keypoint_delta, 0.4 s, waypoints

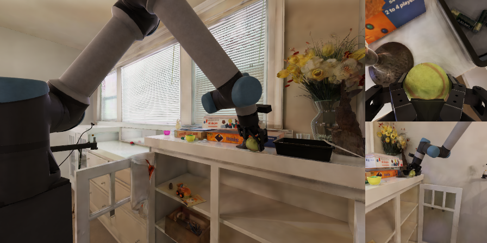R 303 121 621, 33 91 26, 36 14 -92, 59. Camera 148, 0 3 100, 100 1 0

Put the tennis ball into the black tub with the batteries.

R497469495508503480492497524
